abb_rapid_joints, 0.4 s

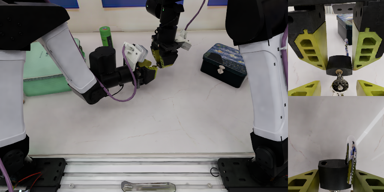R joints 30 126 111 -76 -7 92, 356 -72 96, -8 11 -99, -88 -48 2, 31. L joints -39 118 37 73 18 4, 335 -37 95, 53 -84 -14, -85 -53 -2, 34. Camera -150 -21 477, 67 2 -74, 1 -100 -3
T_ROB_R: MoveAbsJ [30.2,125.9,111.5,-76.1,-7.4,91.9], vmax, fine, tool0;
T_ROB_R: g_MoveTo 31.0;
T_ROB_L: MoveAbsJ [-39.1,117.9,37.1,73.2,18.2,4.2], vmax, fine, tool0;
T_ROB_L: g_MoveTo 33.8;

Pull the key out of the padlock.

T_ROB_R: g_MoveTo 0.0;
T_ROB_L: MoveAbsJ [-39.6,119.8,37.9,75.2,17.0,3.2], vmax, fine, tool0;
T_ROB_L: g_MoveTo 33.5;
